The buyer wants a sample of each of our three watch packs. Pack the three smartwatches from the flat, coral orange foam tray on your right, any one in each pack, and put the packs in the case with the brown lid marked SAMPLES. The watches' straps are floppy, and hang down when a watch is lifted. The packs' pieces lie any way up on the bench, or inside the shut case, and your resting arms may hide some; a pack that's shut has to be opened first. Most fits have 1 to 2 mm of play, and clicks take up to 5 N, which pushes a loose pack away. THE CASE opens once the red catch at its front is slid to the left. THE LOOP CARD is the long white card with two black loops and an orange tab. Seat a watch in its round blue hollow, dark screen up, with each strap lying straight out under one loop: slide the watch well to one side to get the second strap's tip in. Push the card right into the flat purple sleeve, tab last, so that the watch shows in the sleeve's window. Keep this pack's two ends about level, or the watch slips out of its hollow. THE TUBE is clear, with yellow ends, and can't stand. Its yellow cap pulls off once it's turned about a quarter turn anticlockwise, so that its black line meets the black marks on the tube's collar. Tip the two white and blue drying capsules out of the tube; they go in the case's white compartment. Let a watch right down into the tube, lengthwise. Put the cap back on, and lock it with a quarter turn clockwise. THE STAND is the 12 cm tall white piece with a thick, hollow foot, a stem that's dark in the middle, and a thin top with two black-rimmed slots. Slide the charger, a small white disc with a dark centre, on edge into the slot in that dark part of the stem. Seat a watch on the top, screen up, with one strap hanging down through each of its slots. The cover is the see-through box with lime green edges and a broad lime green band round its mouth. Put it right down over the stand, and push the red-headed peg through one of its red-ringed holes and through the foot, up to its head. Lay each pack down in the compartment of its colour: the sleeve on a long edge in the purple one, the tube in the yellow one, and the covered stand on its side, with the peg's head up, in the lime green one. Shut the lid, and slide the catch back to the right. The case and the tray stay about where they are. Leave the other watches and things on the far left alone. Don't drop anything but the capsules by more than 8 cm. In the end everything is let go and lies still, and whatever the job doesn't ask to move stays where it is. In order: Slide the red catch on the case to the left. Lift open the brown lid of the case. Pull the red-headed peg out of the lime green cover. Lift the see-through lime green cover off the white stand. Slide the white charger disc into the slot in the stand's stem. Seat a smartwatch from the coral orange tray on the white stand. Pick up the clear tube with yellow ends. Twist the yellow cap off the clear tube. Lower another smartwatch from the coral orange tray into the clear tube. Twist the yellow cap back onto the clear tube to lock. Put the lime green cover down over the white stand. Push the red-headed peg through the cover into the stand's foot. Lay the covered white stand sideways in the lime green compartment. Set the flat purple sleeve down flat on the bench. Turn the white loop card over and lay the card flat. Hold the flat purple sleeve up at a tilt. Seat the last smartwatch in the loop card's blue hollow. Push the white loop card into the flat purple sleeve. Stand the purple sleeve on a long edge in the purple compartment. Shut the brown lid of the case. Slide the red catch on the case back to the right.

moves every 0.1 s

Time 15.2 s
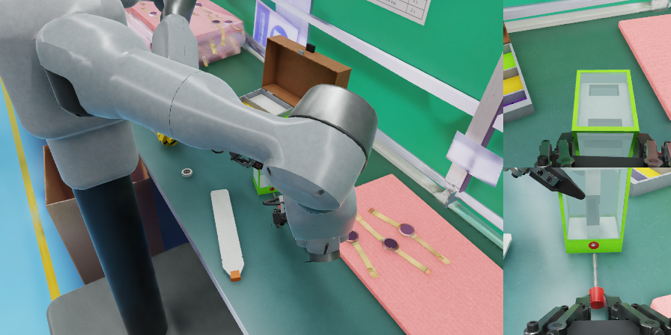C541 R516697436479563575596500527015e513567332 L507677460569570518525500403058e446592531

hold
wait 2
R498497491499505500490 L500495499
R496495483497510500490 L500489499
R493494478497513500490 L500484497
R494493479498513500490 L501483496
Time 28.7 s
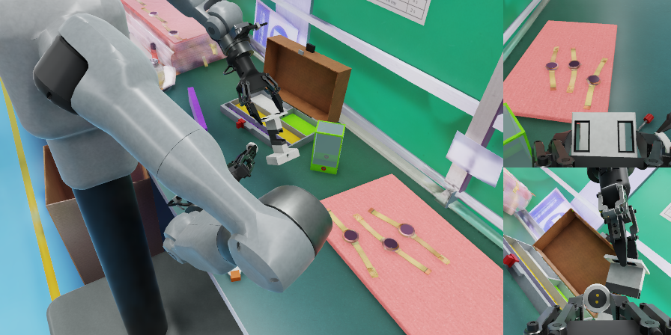C541 R500659456539499592566431471029e504600331 L512650469546562436419499441070e410562556

R528485489517523504490
R535482490515524504490
R540481491512525504490e482530504
R535485505509518503490e482528504
R528493516506512503490
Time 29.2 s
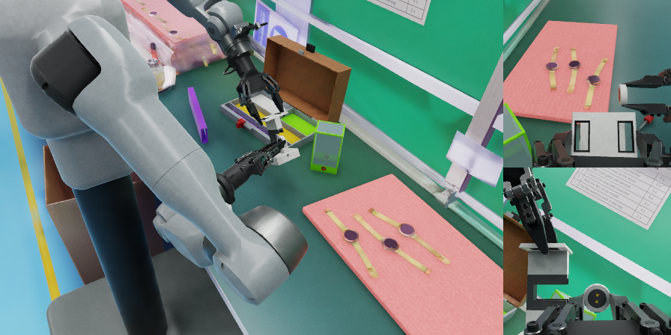C541 R518651452571485569551444435029e498615336 L512650469546562436419499441070e410562556

R517500522502506502490
R509501523e489518508
R504500514e489512500
R503501502
hold
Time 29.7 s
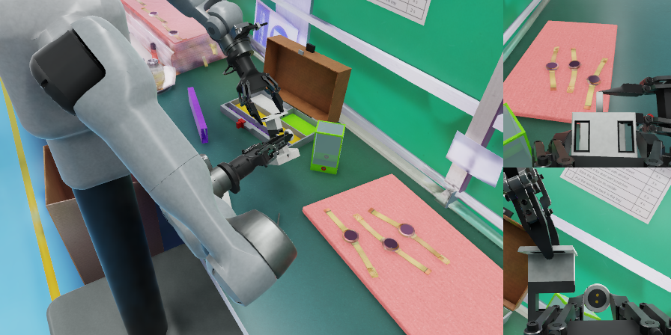C541 R522652459573485566550445433029e495621339 L512650469546562436419499441070e410562556

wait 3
R498501500
R496502500
R496502500e486507492
R496502500e482509490
R497505498
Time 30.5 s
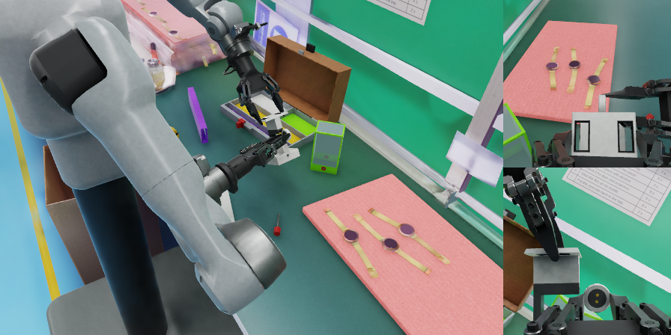C541 R520652459573485567550445433029e491623337 L512650469546562436419499441070e410562556

R497504499
R497503502
R498502503e484508494
R498502503e481509492
R499503501
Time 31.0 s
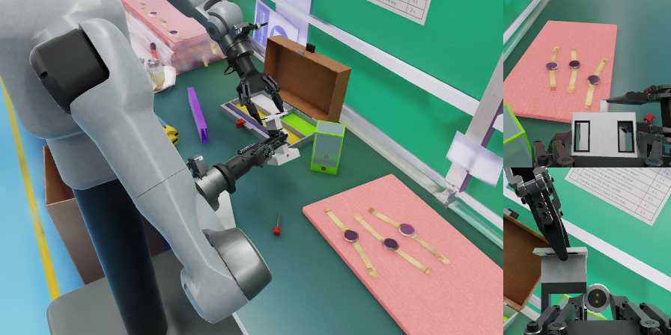C541 R519653460573485567550445433029e486626335 L512651469546562436419499441070e410562556

R500503501
R500502502
R501502503e488505496
R499502503e485507495
R498503501
